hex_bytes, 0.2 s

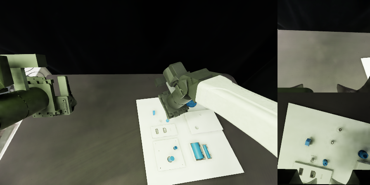R 143 479 196, -8 98 20, 93 0 36, 30. L -242 330 180, -3 67 74, 100 0 4, 72. Camera 564, 0 83 56, 100 0 0

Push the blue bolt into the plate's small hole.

80580A8E28007FA7FD98B800800800800800800063
